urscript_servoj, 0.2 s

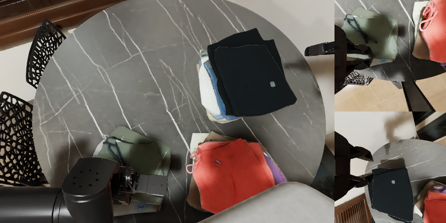R joints -126 -68 117 -80 59 -63 19, 548 -438 310, 48 8 -87, -3 100 8, 45. L joints -72 57 -100 -151 7 83 -57, 227 176 99, -11 -3 -99, -97 24 10, 10. Camera 164 62 844, 41 -5 -91, -12 -99 0
servoj([-2.1951, -1.1955, 2.0383, -1.4038, 1.0353, -1.1024, 0.3325]) # right
rq_move(131) # right
servoj([-1.2583, 0.9968, -1.7458, -2.6409, 0.1207, 1.4455, -1.0024]) # left
rq_move(229) # left

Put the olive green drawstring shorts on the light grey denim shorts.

rq_move(128) # right
servoj([-1.2309, 1.0129, -1.7615, -2.6531, 0.1206, 1.4402, -0.9874]) # left
rq_move(255) # left
